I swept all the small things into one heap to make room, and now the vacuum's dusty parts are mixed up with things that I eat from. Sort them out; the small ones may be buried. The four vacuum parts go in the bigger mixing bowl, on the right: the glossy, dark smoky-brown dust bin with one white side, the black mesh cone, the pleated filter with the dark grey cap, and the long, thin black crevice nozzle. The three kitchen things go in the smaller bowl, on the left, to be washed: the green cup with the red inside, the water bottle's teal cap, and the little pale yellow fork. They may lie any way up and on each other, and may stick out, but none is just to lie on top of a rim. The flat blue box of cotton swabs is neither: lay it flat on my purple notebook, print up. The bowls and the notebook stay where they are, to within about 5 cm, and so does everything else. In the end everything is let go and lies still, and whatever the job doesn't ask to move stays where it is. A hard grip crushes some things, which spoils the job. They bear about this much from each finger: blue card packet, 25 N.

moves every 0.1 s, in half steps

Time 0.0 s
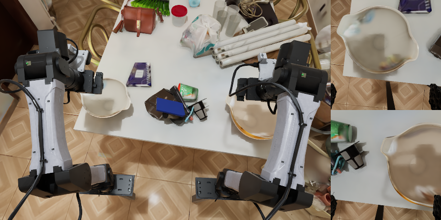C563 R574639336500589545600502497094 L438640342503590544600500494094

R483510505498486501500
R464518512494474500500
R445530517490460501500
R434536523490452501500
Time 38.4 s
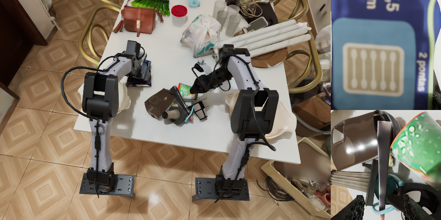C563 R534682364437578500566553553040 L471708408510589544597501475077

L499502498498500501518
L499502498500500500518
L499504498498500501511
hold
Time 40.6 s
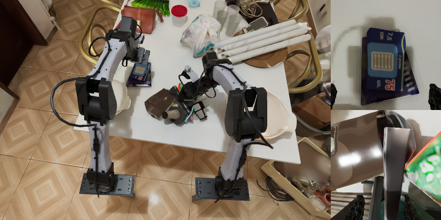C563 R522693363437578500566553553040 L470678407510589545597502475093

R494534502 L499438480
R496532501 L499448482
R496534501 L500462485
R496532501 L501478487
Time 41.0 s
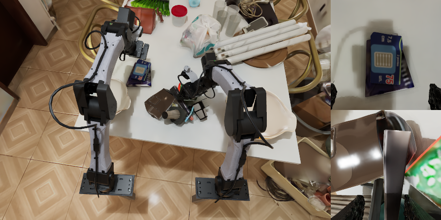C563 R521693364437578500566553553040 L470668406510588546597502475093

R498532501 L501490489494500500500
R498534499 L502498491494500500500
R498534499 L502506493494500500500
R495538497 L501510496494500500500
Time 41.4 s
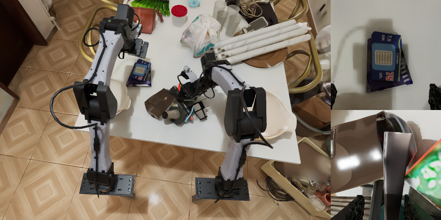C563 R521693364437578501566553553040 L469665405510589545597502475093

R491542498 L502510499
R493542498 L502510499
R496538499 L502510499
R500536500 L502508499
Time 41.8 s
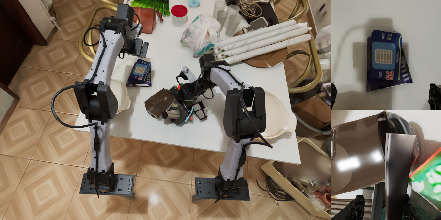C563 R519694364437578501566553554040 L469665405510589544597502475093

R500536500 L502508501
R499536498 L502506501
R500532500497500497493 L502504501
R502526501499500496493
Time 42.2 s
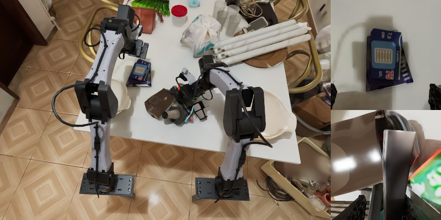C563 R519696364437577501566553554035 L469667405509590543597502475093

R502520501499500496486 L502496499
R504514499499500496486 L500496500
R504508499499500496486 L502496499
R502504499498500499487 L502496499
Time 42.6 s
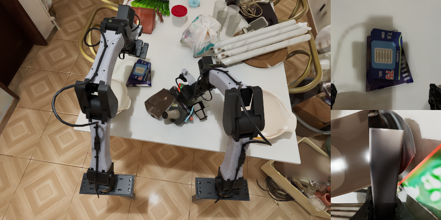C563 R519698364438578501566552554018 L469667405509590543597502475093

R501502498498500499489 L502496499
R501502498498500499490 L500496500
R501502498498500499494 L500496500
R502502499499500498494 L500496500
